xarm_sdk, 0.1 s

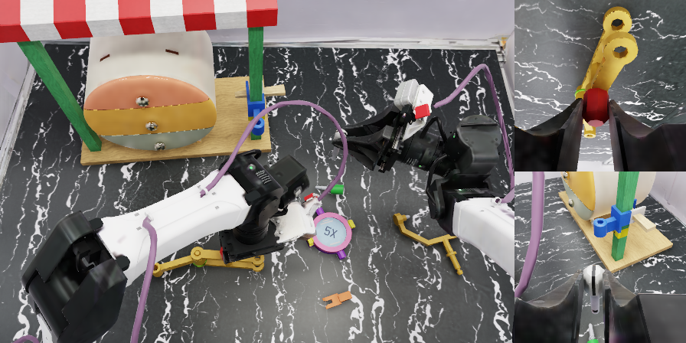R 386 -124 205, 37 93 0, 93 -37 0, 19. L 224 61 68, -3 1 -100, -96 -29 2, 24. Camera -7 10 853, 44 1 -90, 3 -100 0
right.set_servo_cartesian([386.5, -124.2, 204.7, -21.0, -89.8, -90.5])
right.set_gripper_position(177)
left.set_servo_cartesian([223.8, 61.5, 68.1, 178.6, 1.2, -73.3])
left.set_gripper_position(231)

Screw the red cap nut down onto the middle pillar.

right.set_servo_cartesian([386.4, -124.2, 204.7, -23.0, -89.8, -88.4])
right.set_gripper_position(0)
left.set_servo_cartesian([229.6, 63.4, 64.2, 179.8, 0.4, -100.5])
left.set_gripper_position(0)
